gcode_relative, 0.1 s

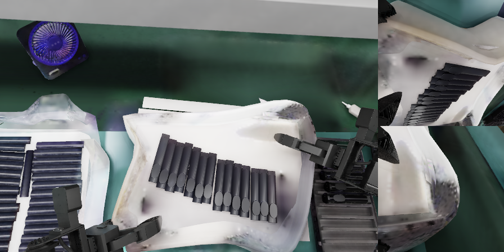R 373 -168 112, 54 40 -74, -4 -87 -50, 92. L 176 207 118, 37 -66 -66, -5 -72 69, 92. Camera 143 203 822, 35 -14 -93, -4 -99 13

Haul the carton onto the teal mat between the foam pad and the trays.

T1 G91 G1 X-0.1 Y0.5 Z0.2 A-0.1 B0.1 C0.5 S92.4
T2 G91 G1 X-2.1 Y-0.7 Z0.0 A0.0 B0.1 C0.3 S92.4
